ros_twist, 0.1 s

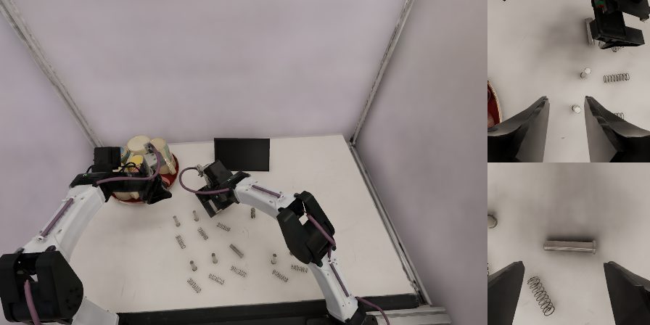R 403 40 53, 42 35 -83, 60 -80 -3, 80. L 387 195 191, 39 -74 -55, -88 -48 3, 37. Camera -105 -46 859, 66 -1 -75, -5 -100 -3

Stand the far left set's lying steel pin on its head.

right_twist: {linear: {x: 0.000, y: 0.000, z: 0.000}, angular: {x: 0.00, y: -0.03, z: -0.01}}
right_gripper: {position: 0.080}
left_twist: {linear: {x: 0.000, y: 0.000, z: 0.000}, angular: {x: 0.00, y: 0.00, z: 0.00}}
left_gripper: {position: 0.037}
